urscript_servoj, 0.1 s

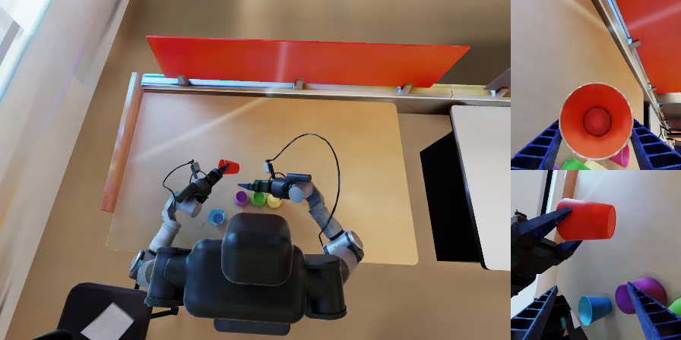R joints -26 -32 30 -99 -81 50 -77, 368 42 180, 25 85 -46, 28 -52 -81, 87. L joints -2 33 -14 -113 39 35 31, 446 146 171, 77 -42 -47, 22 -53 82, 73. Camera 49 -25 1346, 32 2 -95, 5 -100 0
servoj([-0.4561, -0.5660, 0.5307, -1.7347, -1.4070, 0.8648, -1.3388]) # right
rq_move(41) # right
servoj([-0.0267, 0.5807, -0.2359, -1.9799, 0.6867, 0.6095, 0.5401]) # left
rq_move(75) # left

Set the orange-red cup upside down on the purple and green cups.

servoj([-0.4284, -0.5375, 0.4255, -1.6543, -1.6012, 0.8767, -1.2357]) # right
rq_move(37) # right
servoj([0.0875, 0.4635, -0.2011, -2.0450, 0.7508, 0.5173, 0.4456]) # left
rq_move(176) # left
